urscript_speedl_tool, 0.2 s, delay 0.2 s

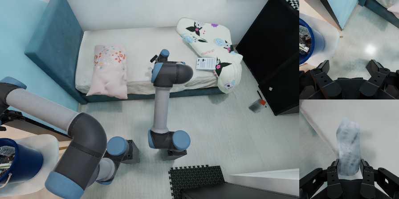R 33 1120 909, -30 95 9, 58 11 81, 41. L -717 677 213, -8 99 11, 82 0 57, 85. Camera 1231, -1 89 46, 100 1 0

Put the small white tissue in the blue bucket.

speedl(in_tool([0.105, 0.003, -0.033, 0.16, 0.21, -0.75]), a=5) # right
rq_move(251) # right
speedl(in_tool([0.000, 0.000, 0.000, 0.00, 0.00, 0.00]), a=5) # left
rq_move(0) # left
